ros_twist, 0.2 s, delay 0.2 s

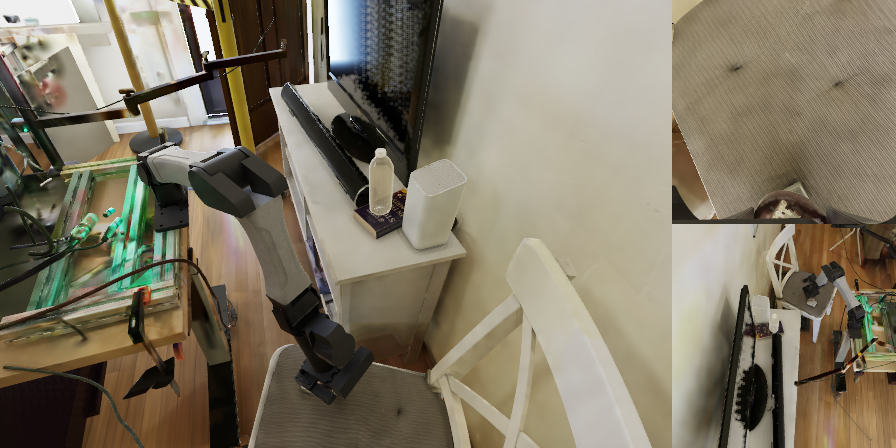R 246 -393 206, 27 -33 -90, -84 -53 -5, 59. Camera 161 -714 978, 23 70 -68, 95 -31 0

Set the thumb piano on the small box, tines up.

twist: {linear: {x: -0.001, y: -0.001, z: 0.006}, angular: {x: -0.01, y: 0.00, z: -0.01}}
gripper: {position: 0.018}
